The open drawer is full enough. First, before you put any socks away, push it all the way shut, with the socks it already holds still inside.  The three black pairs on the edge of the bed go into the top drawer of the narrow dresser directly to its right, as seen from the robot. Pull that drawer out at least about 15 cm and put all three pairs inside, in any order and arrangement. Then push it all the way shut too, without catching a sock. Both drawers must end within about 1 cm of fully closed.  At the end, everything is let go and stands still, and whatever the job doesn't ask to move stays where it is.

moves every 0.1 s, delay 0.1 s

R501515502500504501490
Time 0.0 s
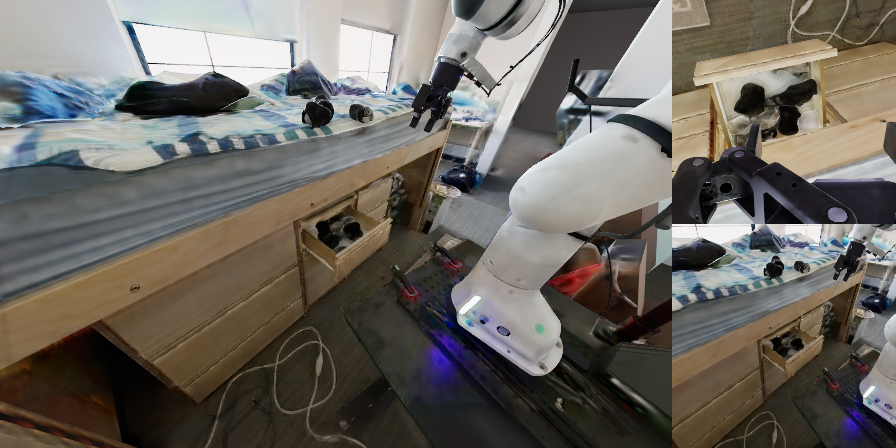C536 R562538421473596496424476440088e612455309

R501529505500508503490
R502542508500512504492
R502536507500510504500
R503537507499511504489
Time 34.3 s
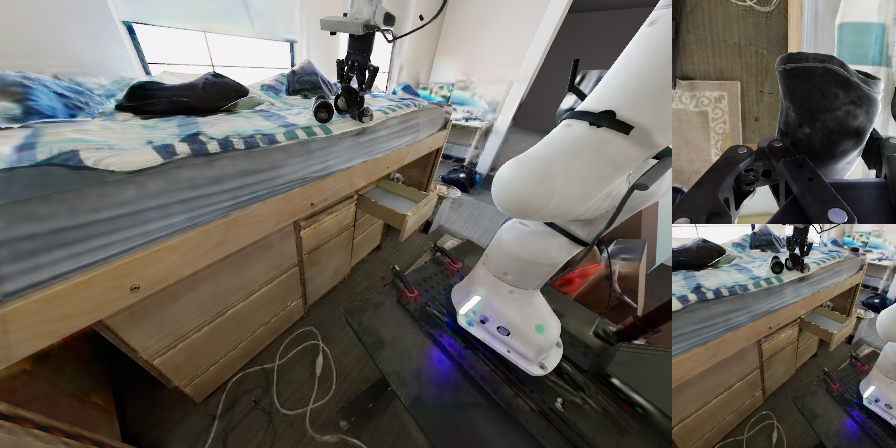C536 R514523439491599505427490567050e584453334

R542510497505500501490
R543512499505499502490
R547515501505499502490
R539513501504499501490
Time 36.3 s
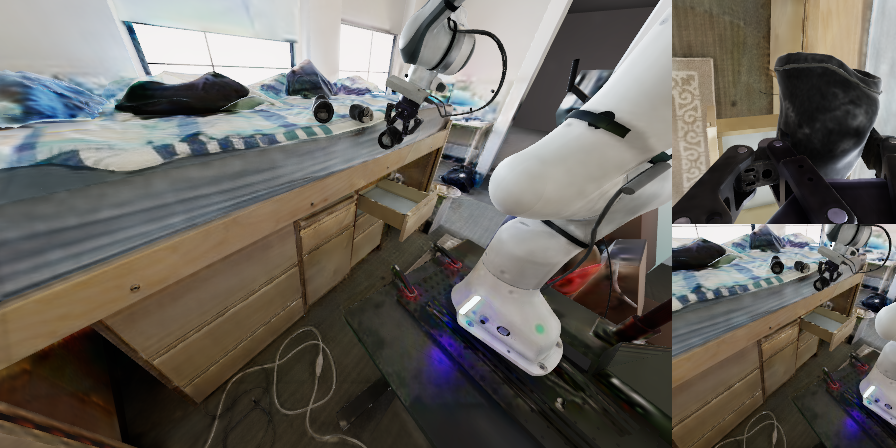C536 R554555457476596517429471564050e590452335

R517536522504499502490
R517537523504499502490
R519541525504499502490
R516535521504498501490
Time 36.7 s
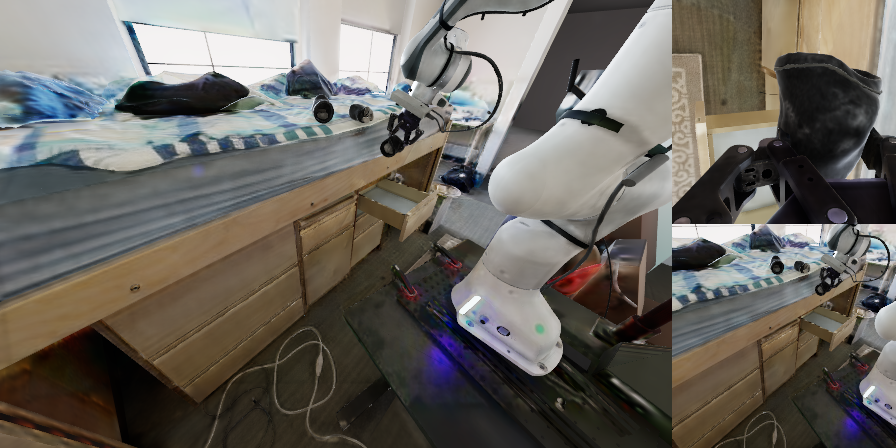C536 R558564462473594519430467563050e590453343

R517536522504498502490
R517536525504498502490
R519538529504499503490
R516532526504499502490
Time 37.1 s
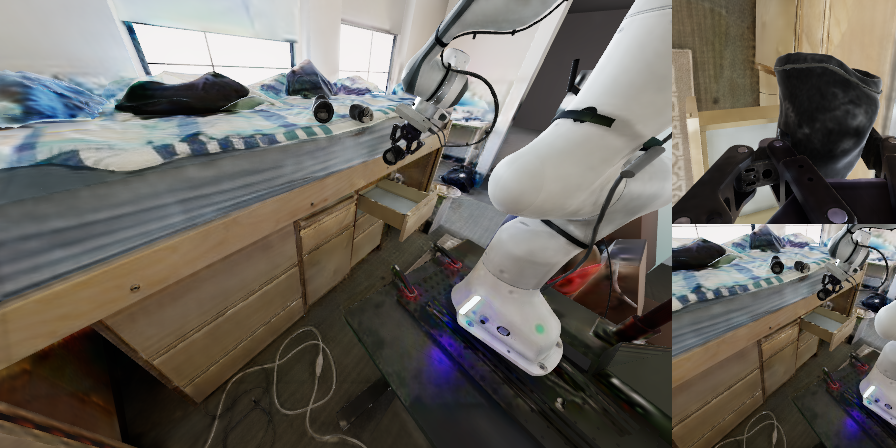C536 R563573467469593521431463562050e590456351

R516535527504499502490
R516537528504498502490
R518540530504498502490
R515534526504499501490
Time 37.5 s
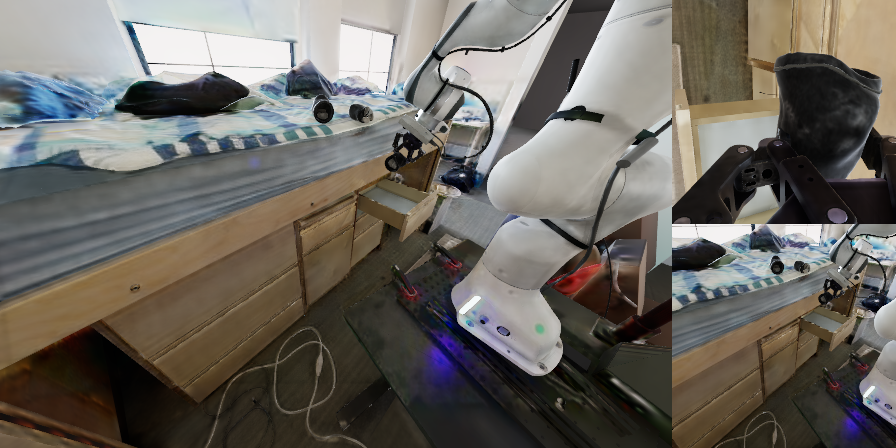C536 R568582473466591523432459561050e591459360

R516535527504499501490
R515537528504499502490
R516540530505499503490
R514534526504499502490
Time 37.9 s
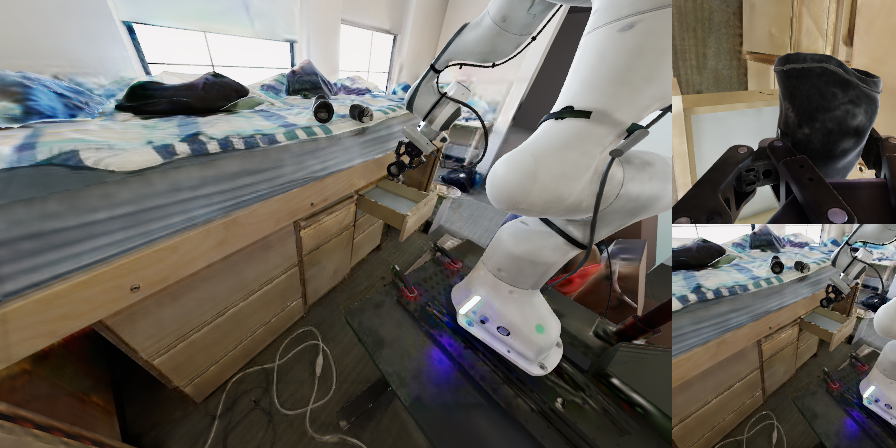C536 R573592479463590525433456559050e593464369

R515536527504499502490e508526535
R515537528504499502490e510528535
R517540530505499503490
R515534525504499502490
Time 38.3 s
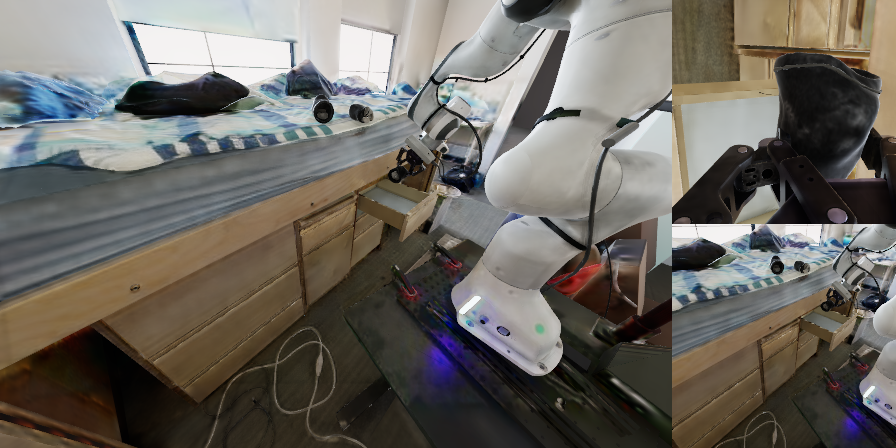C536 R577601485460588527434452558050e596470378

R517537526504499502490
R517538528504499502490
R517541530504499503490
R514535525503500502490
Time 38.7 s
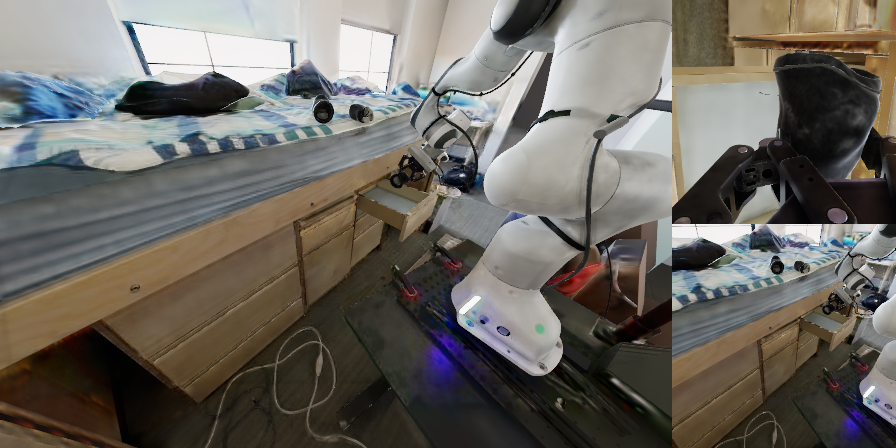C536 R582610491457586529435449556050e599478386

R514537526504500503490
R514538527504500504490
R516540529504499504490
R513534524503499503490
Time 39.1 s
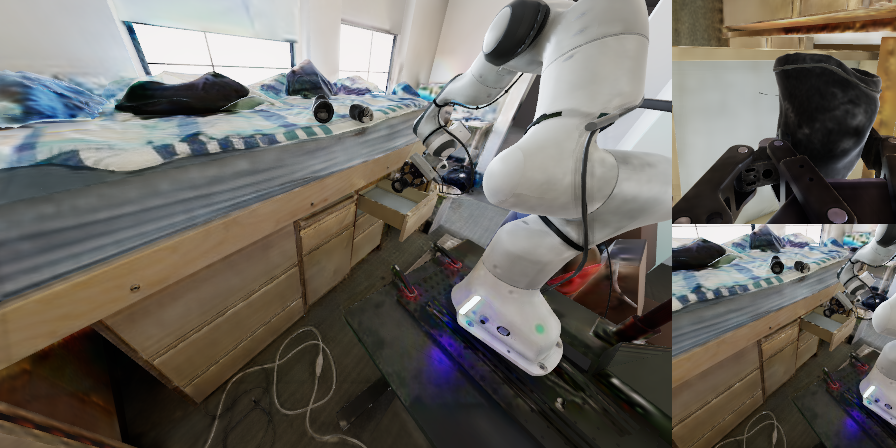C536 R587619497455584531436446555049e603487392

R509537525503499504490
R505539526503499504490
R504543529504500504490
R503536524503500504490
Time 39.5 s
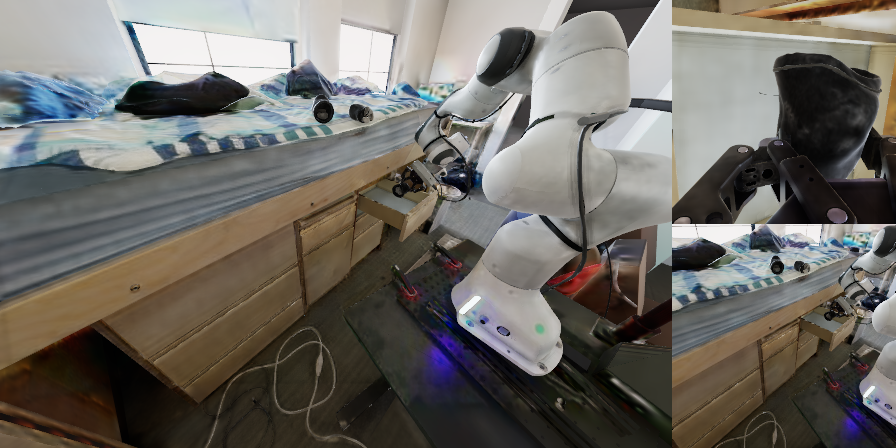C536 R590629503453582532437444553049e607497398

R496539523503500503490
R490540524502500503490
R484543525502500503490
R486536521
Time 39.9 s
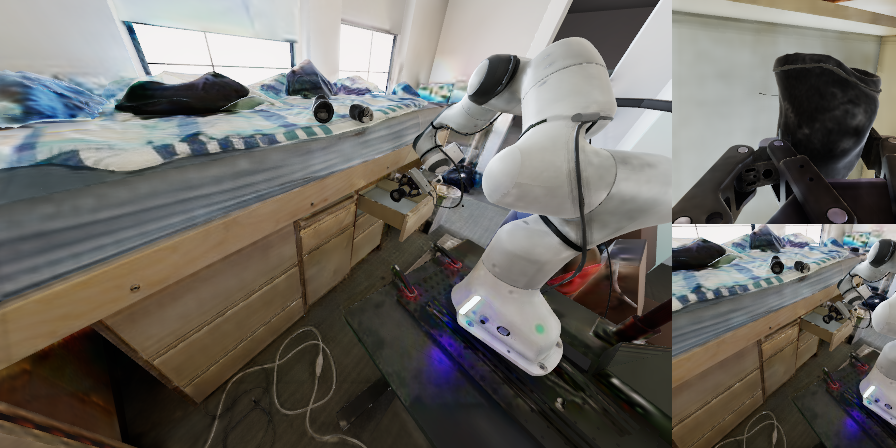C536 R588639508451581533438441552049e607508402

R484538520
R483538520
R482537520
R483536518
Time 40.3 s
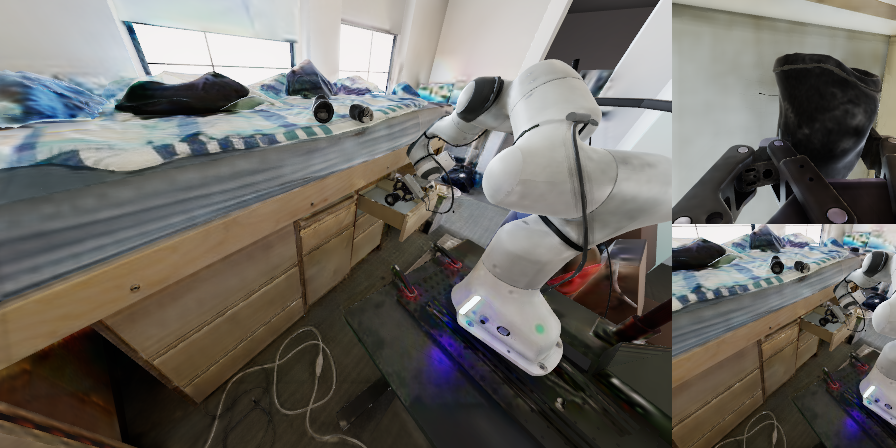C536 R583648513450580534438440551049e605519405

R489528514
R493525512
R496522511
R497520510
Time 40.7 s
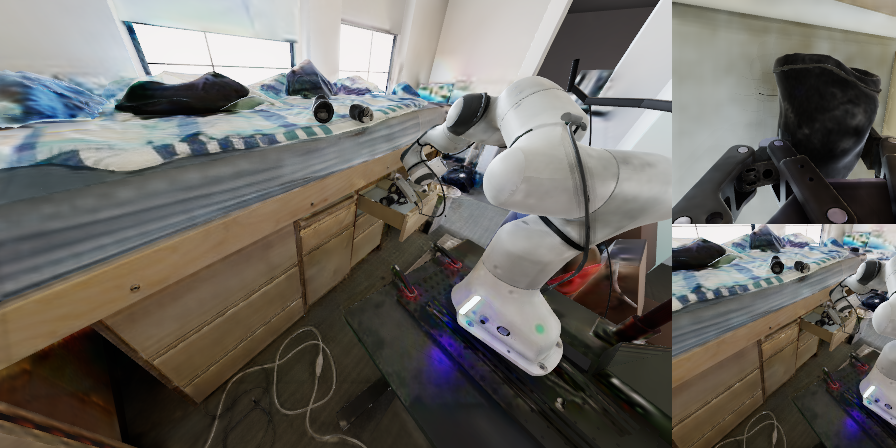C536 R579654516449579534439439550049e603527407

R497519508
R498518506
R498518505
R499517504
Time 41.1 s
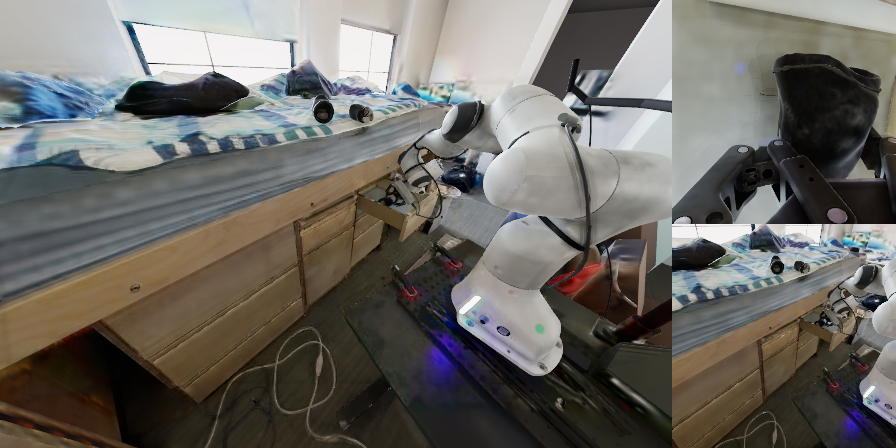C536 R577657518449579535439439550049e601531407

R499517504
R499516503
R500513502499501499539
R501511501499501499539
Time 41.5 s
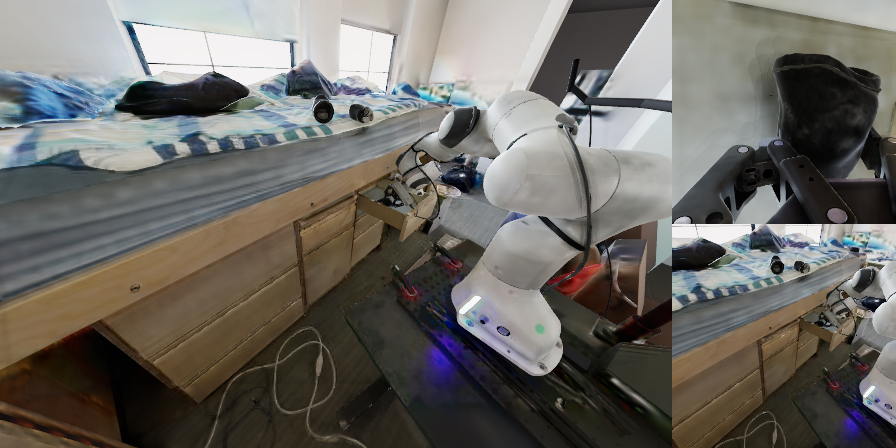C536 R576659519449579535439439550049e601534407

R503510499498501499539
R503509499498501499531
R503509498498501499522
R503509498498501499512
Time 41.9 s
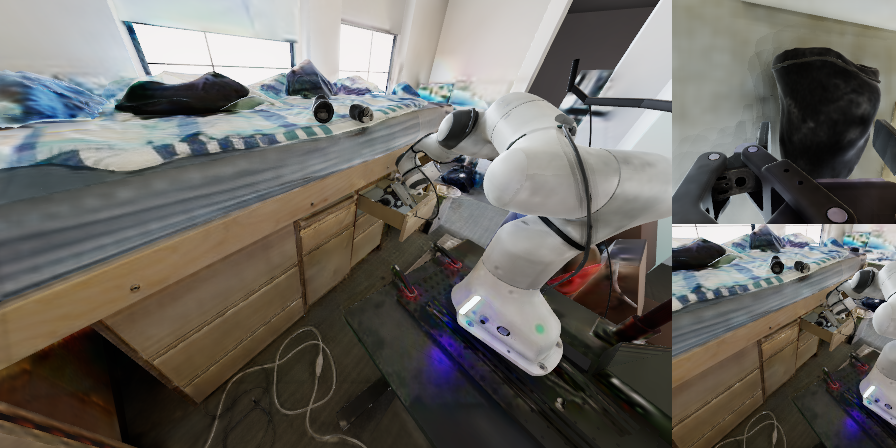C536 R576659520449579535439439550085e600536407

R503508498
R502506499
R502503500
hold
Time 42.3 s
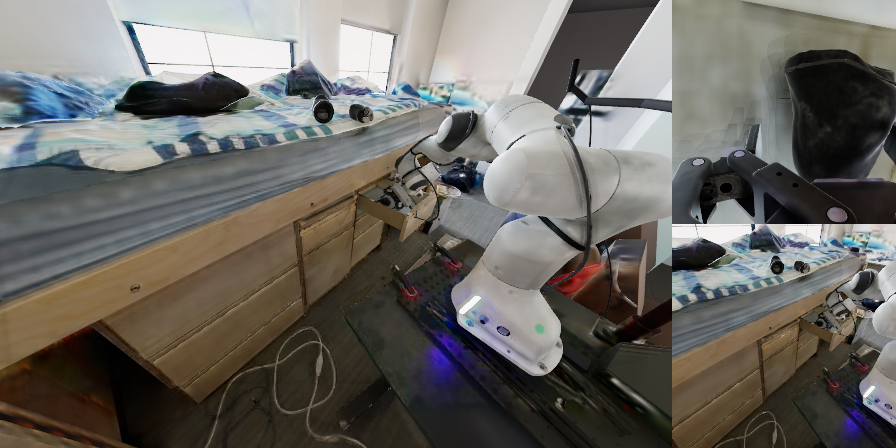C536 R576662519450580534439440551088e600537407

hold
R501498501
hold
hold
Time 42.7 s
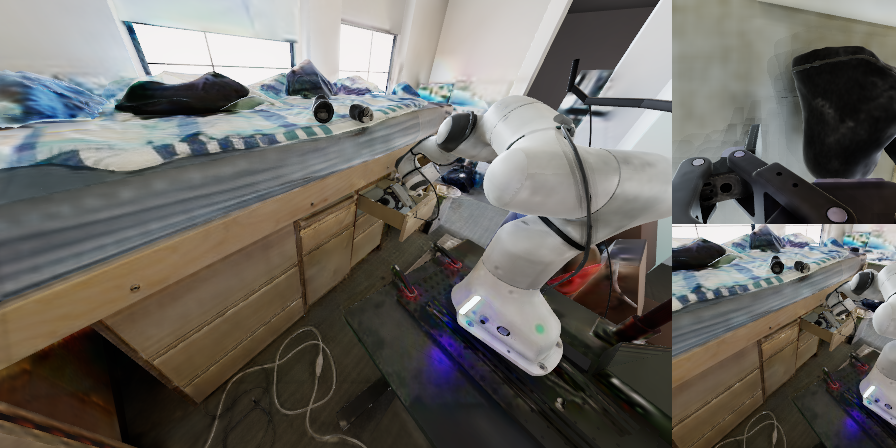C536 R576662519450580534439440551088e600537407

hold
hold
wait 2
R512481490
R524462481
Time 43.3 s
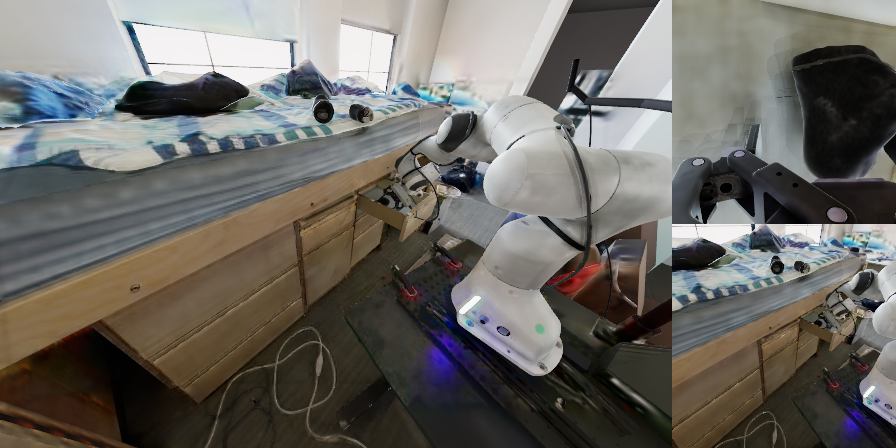C536 R577661519450580534439440551088e602535407

R534444472
R538430464
R525442466
R514440458499496500500
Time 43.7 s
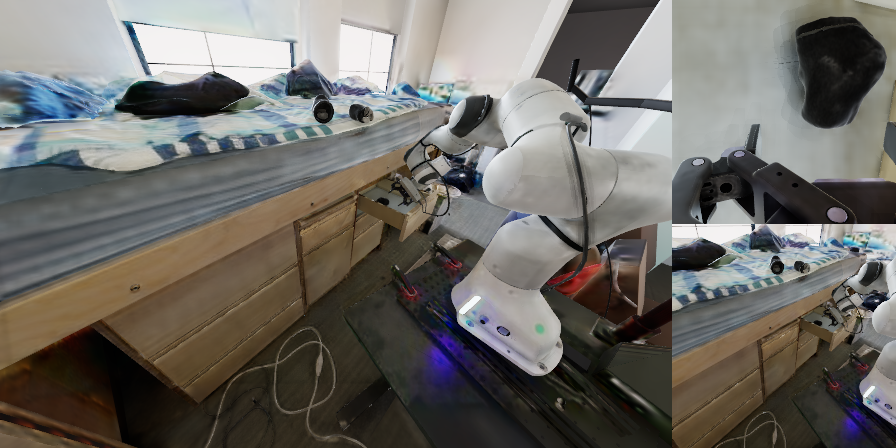C536 R590648517452580536439440552088e607522405

R504439451499495499500
R489434444499492497500
R487447453499493497500
R480444450499492496500
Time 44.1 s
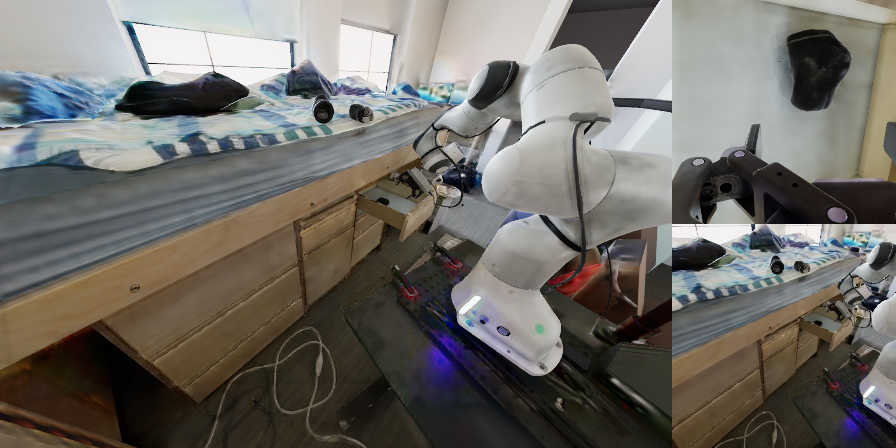C536 R591633509453581534436442550088e609504400

R475443447499491494500
R470439443499489492500
R476452453500491493500
R477450451500491492500
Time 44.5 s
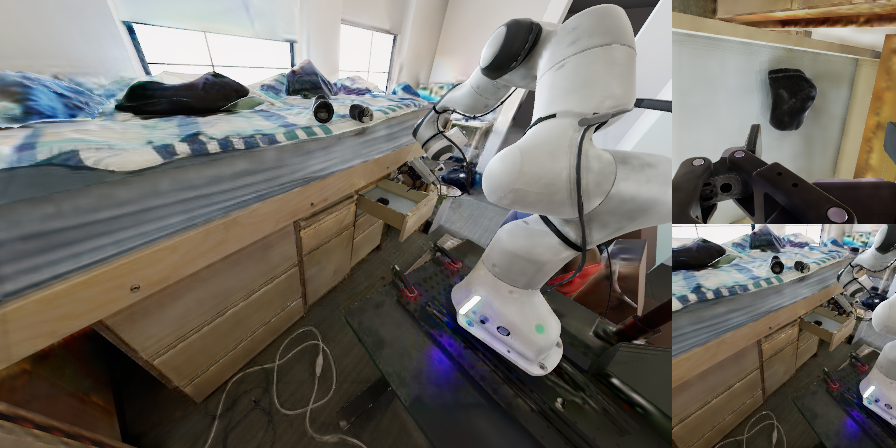C536 R583618499453583530429445544088e605488393

R478448449499491491500
R476443445499490490500
R472436443499490490500
R480450453499493492500
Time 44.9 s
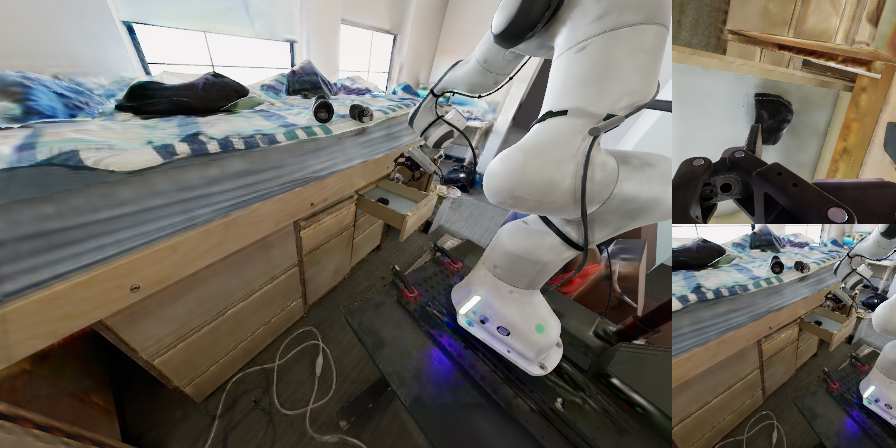C536 R575603489458587526421451537088e599475382

R480450451499493493500
R479449449498492492500
R476444446498490492500
R472437443498489491500
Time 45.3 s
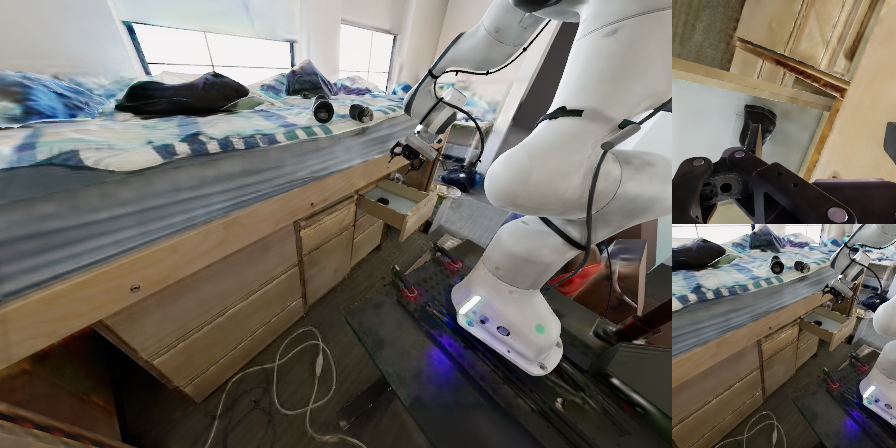C536 R568589479463590522415458530088e593464369

R470433441499489492500
R481451453499493494500
R482453453499493494500
R482453452498492493500
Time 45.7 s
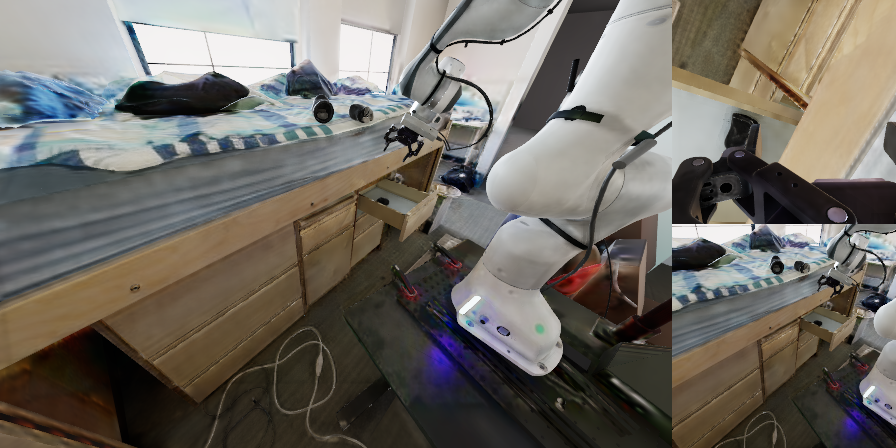C536 R559572468468593519409464522088e590456353

R477447449498490492500
R472440447499490492500
R470437445500490491500
R470437444500489491500
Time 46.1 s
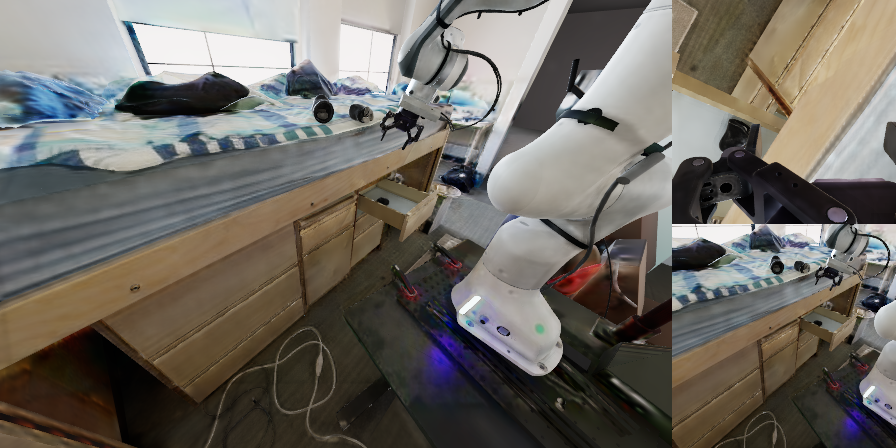C536 R551556457474595515405472513088e589453338

R471438445500489491500
R468440451499489491500
R464440458499490491500e504500465
R453445474499490492500e500500489
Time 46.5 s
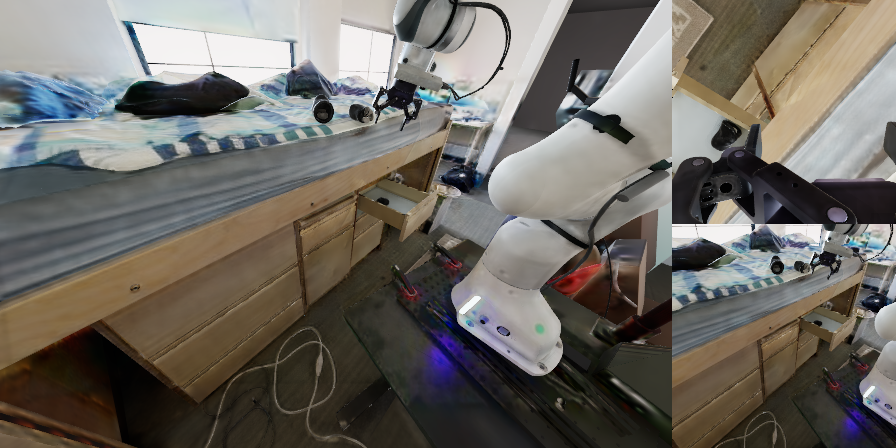C536 R541538443482598513402481502088e589452324

R444450488499491493500
R446464503498492495500
R449476514498494496500
R452485522497495497500
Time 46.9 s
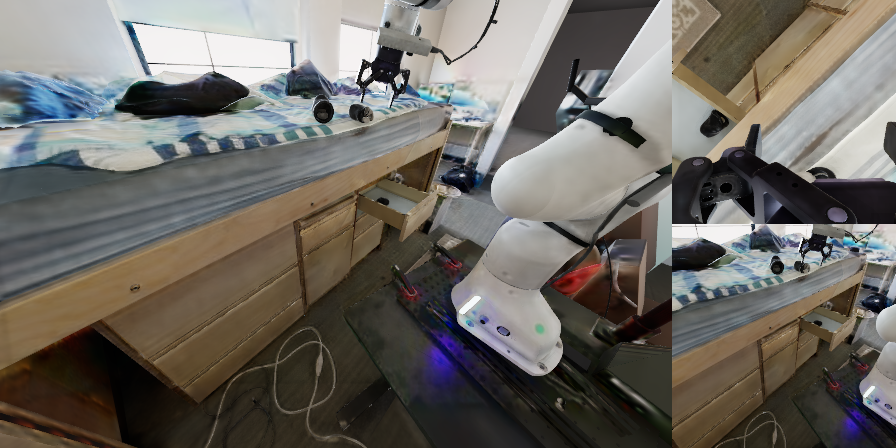C536 R526523440487598514401488495088e588452324

R463493520496496498500
R462494521496497498500
R461494522496497499500
R455491524497496499500
